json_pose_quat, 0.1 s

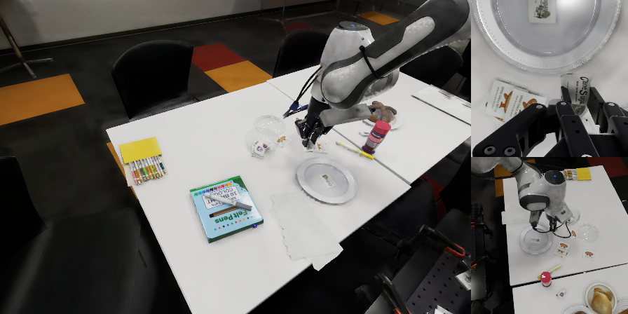R 576 -42 92, 0 1 -100, 33 94 1, 25. Camera 258 532 618, 53 -46 -71, -60 -80 7
{"arm": {"position": [0.576, -0.042, 0.092], "rotation": [0.003, -0.168, -0.986, -0.004], "gripper": 0.025}}

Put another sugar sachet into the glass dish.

{"arm": {"position": [0.626, -0.003, 0.089], "rotation": [0.004, -0.207, -0.978, 0.000], "gripper": 0.008}}
